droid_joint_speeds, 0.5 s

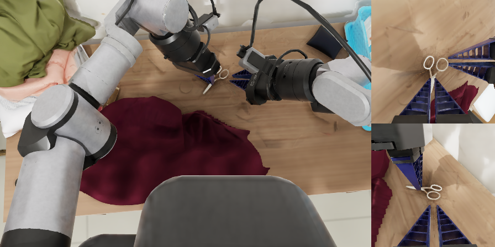R joints -55 -64 61 -96 80 -33 53, 449 -93 23, 31 69 -66, 91 -42 -1, 14. L joints -80 18 -46 -39 86 83 88, 443 -34 24, -13 -44 -89, -45 -77 45, 9. Camera 119 1 862, 25 3 -97, 0 -100 -3

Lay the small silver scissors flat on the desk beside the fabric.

[0.12, -0.28, -0.13, -0.18, -0.22, -0.05, -0.17, 0.85, -0.08, -0.03, -0.17, -0.20, -0.20, 0.02, -0.30, 0.96]
